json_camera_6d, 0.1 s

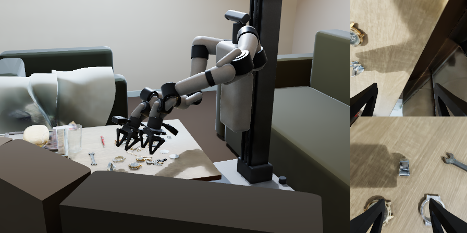R -225 128 1785, -43 89 -13, -72 -25 65, 53. L -109 127 1653, -27 94 18, 51 30 -81, 69. Camera 819, 0 -94 -34
{"right": {"position": [-0.225, 0.128, 1.785], "rotation": [-0.548, -0.375, -0.748, -0.719, -0.246, 0.650], "gripper": 0.053}, "left": {"position": [-0.109, 0.127, 1.653], "rotation": [0.818, 0.128, 0.561, 0.506, 0.303, -0.807], "gripper": 0.069}}

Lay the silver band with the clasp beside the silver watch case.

{"right": {"position": [-0.234, 0.157, 1.781], "rotation": [-0.531, -0.421, -0.736, -0.717, -0.241, 0.654], "gripper": 0.043}, "left": {"position": [-0.109, 0.127, 1.653], "rotation": [0.818, 0.128, 0.561, 0.506, 0.303, -0.807], "gripper": 0.070}}
